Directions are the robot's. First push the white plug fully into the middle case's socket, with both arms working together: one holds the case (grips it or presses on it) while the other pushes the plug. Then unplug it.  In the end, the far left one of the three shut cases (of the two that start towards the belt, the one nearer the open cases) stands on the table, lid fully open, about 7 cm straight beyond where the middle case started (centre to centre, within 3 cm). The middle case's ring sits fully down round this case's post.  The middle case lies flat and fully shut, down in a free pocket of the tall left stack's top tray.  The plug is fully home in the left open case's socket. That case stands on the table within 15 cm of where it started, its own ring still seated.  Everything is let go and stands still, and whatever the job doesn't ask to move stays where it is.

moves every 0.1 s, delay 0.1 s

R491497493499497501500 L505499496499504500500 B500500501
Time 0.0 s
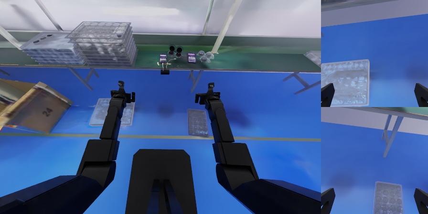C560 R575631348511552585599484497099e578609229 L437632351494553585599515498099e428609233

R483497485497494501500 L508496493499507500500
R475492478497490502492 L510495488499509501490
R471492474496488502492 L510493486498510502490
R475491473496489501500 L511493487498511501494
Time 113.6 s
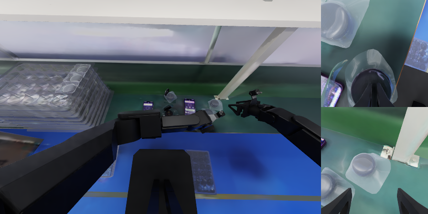C560 R613617324475565572595500532056e640555220 L568634297544588516532501405006e470585288

L500506496
L500504496
L500504496
L498499497
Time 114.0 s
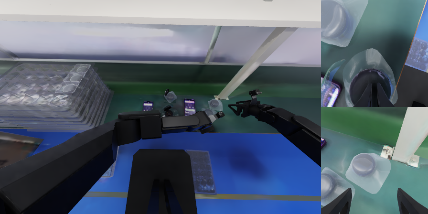C560 R613617324475565572595500532056e640555220 L568634297544588516532501405006e470585288

L497495498
L494493499499500499524
L492494500499500499524
L490495501500499499514
L486497505
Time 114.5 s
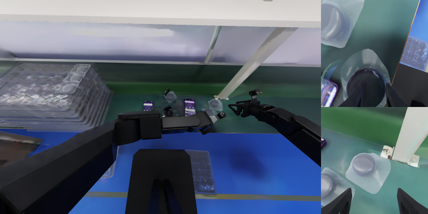C560 R613617324475565572595500532056e640555220 L568632295545588515531501405029e469585288

L486498504
L488498504500499500510
L489498504500500500510
L490498504500499500538
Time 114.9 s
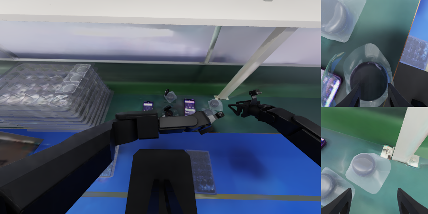C560 R613617324475565572595500532056e640555220 L566632295545588515531500405038e467585288

L491499504500499500534
L494499504500499500520
L494500504
L494500504
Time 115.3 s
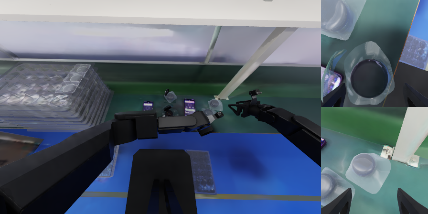C560 R613617324475565572595500532056e640555220 L565631295544588515531500405070e466585288

L494500504
L495500503
L497500502
hold
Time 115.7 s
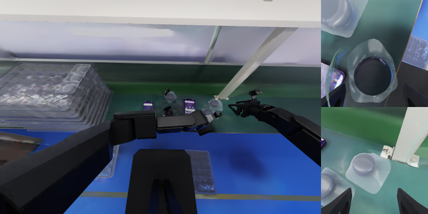C560 R613617324475565572595500532056e640555220 L564632296544588515532500405070e465585288

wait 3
L503503500
L506506499
L507510500
L507513501
L509510499
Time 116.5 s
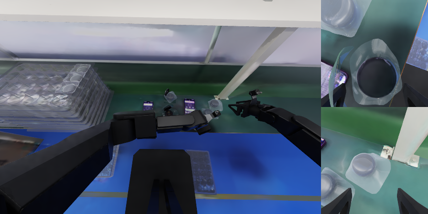C560 R613617324475565572595500532056e640555220 L564634298544588517533501406070e465585288

L511508496
L511507495
L509508494
L507509494
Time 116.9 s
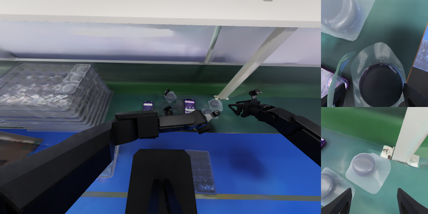C560 R613617324475565572595500532056e640555220 L566636299544588517533502406071e467585288

L506510494
L505509494
L505507493
L506504493
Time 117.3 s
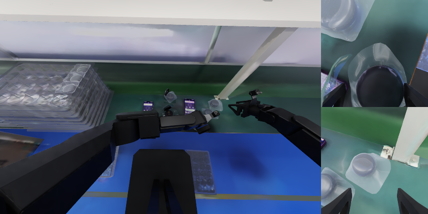C560 R613617324475565572595500532056e640555220 L566638300544588517533502406071e468585288

L507503492
L506503492
L506502492
L505501493
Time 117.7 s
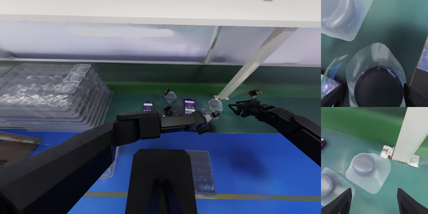C560 R613617324475565572595500532056e640555220 L566639299544589516533501406071e468586287

L503500497
hold
hold
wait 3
L501499500500500500473
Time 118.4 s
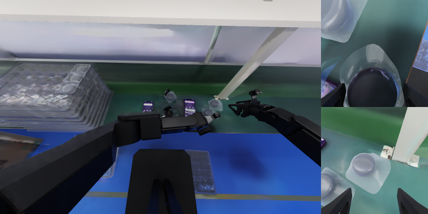C560 R613617324475565572595500532056e640555220 L567639298544589516533501405071e469586287

L501499500500500500473
L500500500500500500485
L500499500500500500489
L500499500499500500489
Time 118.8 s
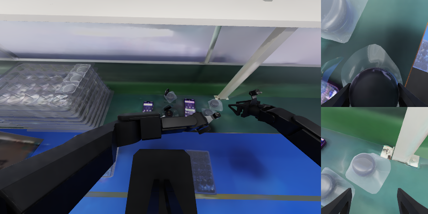C560 R613617324475565572595500532056e640555220 L567639298544589516533501406056e469586287

L500499500500500500489
L499493503
L498486504
L496475507
L495465510
L487452520
L476449528
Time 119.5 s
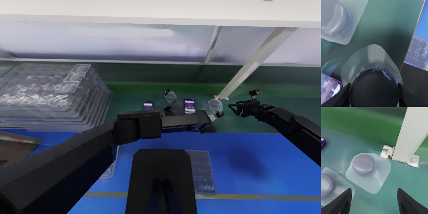C560 R613617324475565572595500532056e640555220 L567629297543589514531500405056e466583290

L462454530502498498490
L457460526502497499490
L456471515
L460476511502498498490
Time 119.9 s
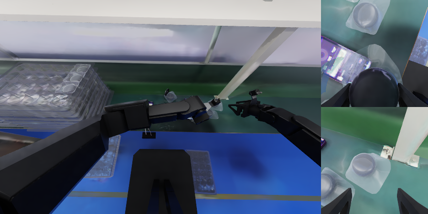C560 R613617324475565572595500532056e640555220 L553615305543589515534500406056e454579295

L461479509502498498490
L474485507
L474485508501498500490
L468483508501497500490e470484506
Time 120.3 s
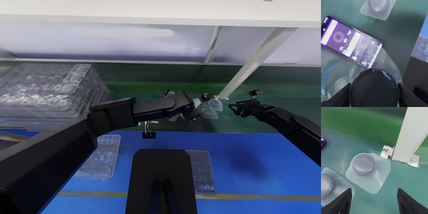C560 R613617324475565572595500532056e640555220 L543612306543589515535499406056e442577295

L459479511502497499490e460480505
L468486511503498501490
L473487505
L471483504502499499490
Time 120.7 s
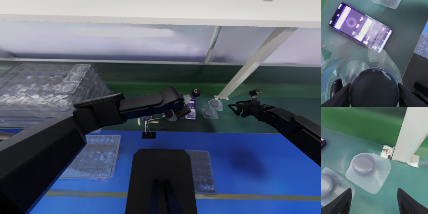C560 R613617324475565572595500532056e640555220 L531606308543589517538499407056e430573295

L459481507502497500490
L468487509502497501490e470478503
L473484508502498500490e473476504
L468482507503499500490
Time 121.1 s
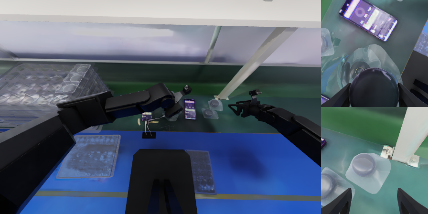C560 R613617324475565572595500533056e640555220 L521603310542589518541499409056e421569294

L459483506502497500490
L469488507501497501490
L473485506501498500490
L470481505502498499490e470475494
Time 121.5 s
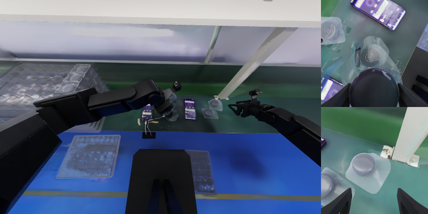C560 R613617324475565572595500533056e640555220 L510600310542589517542498409056e411563292

L458478509503496500490e461469489
L468485509503498502490
L474487504502499500490
L471484504502498499490
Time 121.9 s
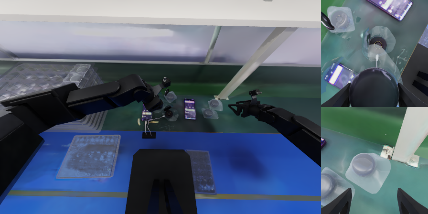C560 R613617324475565572595500533056e640555220 L500596311542589519544498410056e401556288

L457481507502496500490
L468486507502496501490
L472485506503497501490
L471484502502498500490
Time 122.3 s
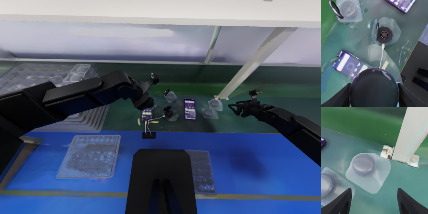C560 R613617324475565572595500533056e640555220 L489593312541589520547498412056e391550282

L458482504502495500490
L468486507503495501490
L472486505503496501490
L471485501502496500490
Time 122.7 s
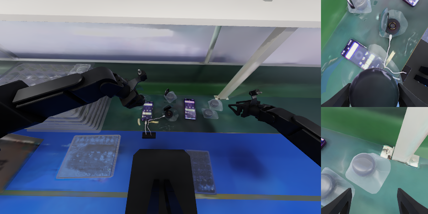C560 R613617324475565572595500533056e640555220 L478590313540589522550499414056e383544274

L457483503502493501490
L468488503502495501490
L472489502502496501490
L470488499501496500490
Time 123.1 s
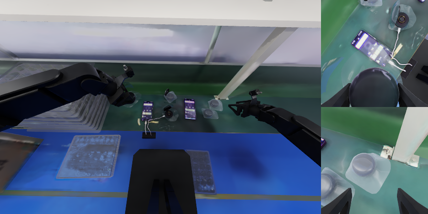C560 R613617324475565572595500532056e640555220 L465585313539588525555499417056e376536264

L456486501501493501490
L468490501501494502490
L471493502501495501490
L469491500501496500490
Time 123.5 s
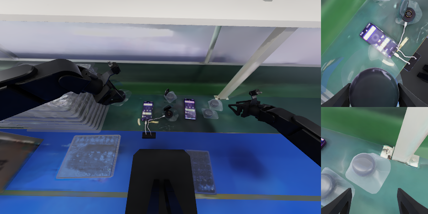C560 R613617324475565572595500533056e640555220 L457582313539588527558499419056e371530257

L453490502500492502490
L463492504500492502490
L468493502501494502490
L466491499501495500490
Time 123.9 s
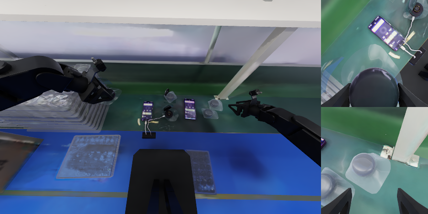C560 R613617324475565572595500532056e640555220 L445580313537588529563499422056e368523248

L453489500500492502490
L463492503500492503490
L469492503501494501490
L467490500501495500490
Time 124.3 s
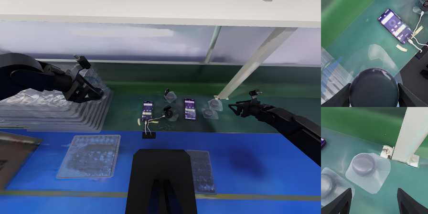C560 R613617324475565572595500532056e640555220 L434578313536588531567499426056e367516240

L452488500500491502490
L464490502501492502490
L468492502501494502490
L466491499500495501490
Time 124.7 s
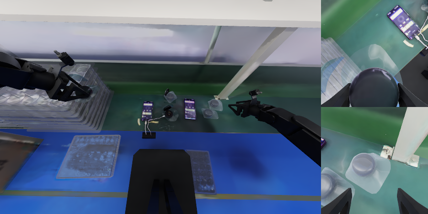C560 R613617324475565572595500532056e640555220 L423575313533588533571499430056e366510233

L453490499500491501490
L448491500501490502490
L452493500500491502490
L454493500500491501490
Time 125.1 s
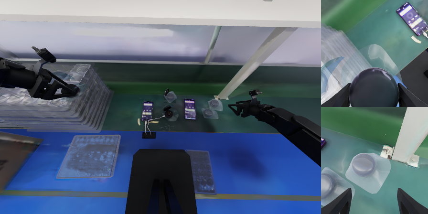C560 R613617324475565572595500532056e640555220 L408572313530588536577500436056e366506228

L467495500500493501490
L465497498499493502490
L466498498500494501490
L461497498500492501490
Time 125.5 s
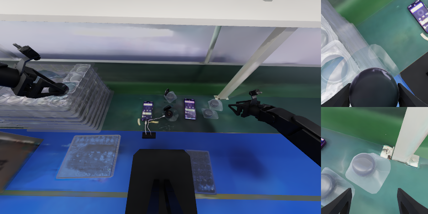C560 R613617324475565572595500532056e640555220 L398572314529588538580500440056e367503225

L463496497500492502490
L477497498500494501490
L482501497499496501490
L485504497500497501490e501492500
